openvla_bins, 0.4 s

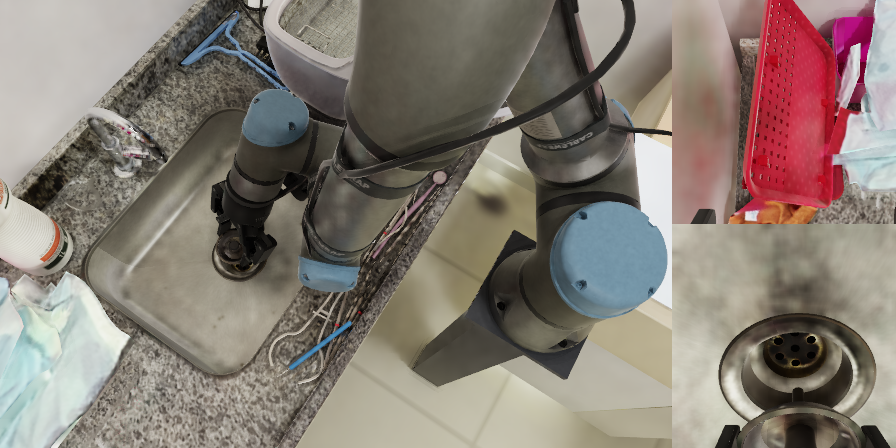R -171 37 880, -30 56 77, 62 73 -28, 64. L -380 291 246, -42 6 91, 55 -78 30, 88. Camera 874, 0 -36 -93

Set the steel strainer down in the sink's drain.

128 132 138 128 128 128 101 128 128 128 128 128 128 255
